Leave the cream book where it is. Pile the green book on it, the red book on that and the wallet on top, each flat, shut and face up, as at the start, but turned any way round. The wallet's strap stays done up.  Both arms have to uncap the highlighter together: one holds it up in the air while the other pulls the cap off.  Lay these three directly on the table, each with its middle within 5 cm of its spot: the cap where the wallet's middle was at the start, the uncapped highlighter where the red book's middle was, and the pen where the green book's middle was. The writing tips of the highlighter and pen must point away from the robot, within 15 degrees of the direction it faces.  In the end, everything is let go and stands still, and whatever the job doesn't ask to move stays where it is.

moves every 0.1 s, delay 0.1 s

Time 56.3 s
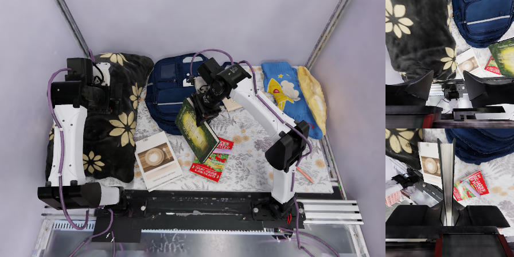C559 R501681364452588505578540548017 L425663369504582557600501491083

R462506480490504508490
R469505482492503507490
R468505481491503508490
R467503482491504508490
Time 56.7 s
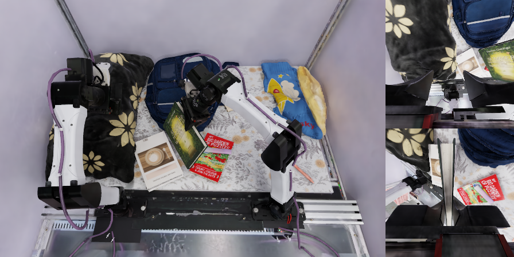C559 R489683360446584501576548544017 L425663369504582557600501491083

R460502482491504509490
R468502484492503508490
R466502482492503508490
R465501483492504509490
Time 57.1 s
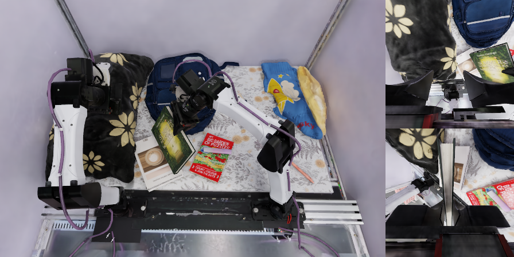C559 R479684357441581499573554541017 L425663369504582557600501491083

R459500483492504510490
R467501485493503509490
R466505484492502509490
R466507485492503510490
